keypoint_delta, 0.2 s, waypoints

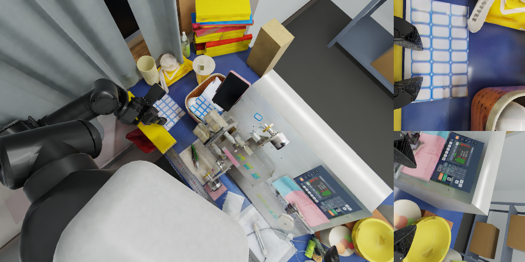R 462 636 -223, 37 58 72, 90 -2 -44, 92. L -169 840 276, 25 94 25, 69 1 -72, 46. Camera 857, 0 97 23, 100 0 0

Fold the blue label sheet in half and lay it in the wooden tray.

L540494487501498501508500495
